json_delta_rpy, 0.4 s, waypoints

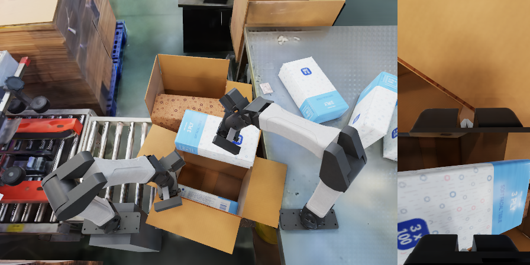R 346 -66 443, 24 33 -91, 33 86 39, 0. L 163 144 292, -6 -22 -97, -21 96 -20, 0. Camera -122 46 1212, 48 -1 -88, -2 -100 0

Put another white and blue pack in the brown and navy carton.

{"right": {"position": {"x": 1.6, "y": 4.2, "z": -9.8}, "rotation": {"roll": -1.4, "pitch": -0.2, "yaw": 1.5}}, "left": {"position": {"x": 0.3, "y": 1.6, "z": -10.8}, "rotation": {"roll": 1.2, "pitch": -0.2, "yaw": -0.1}}}
